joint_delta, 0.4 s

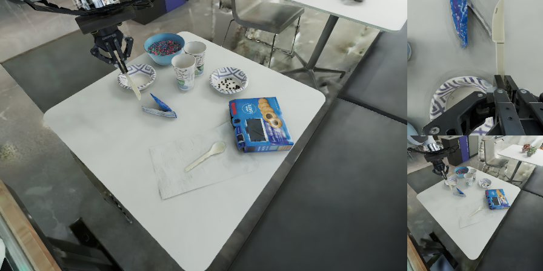R joints 0 23 19 -110 -23 125 -40, 579 142 142, -3 -22 -97, -95 31 -4, 9. Camera 317 -418 558, 44 37 -82, 64 -77 -1

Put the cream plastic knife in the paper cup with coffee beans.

R453511506612618450497491
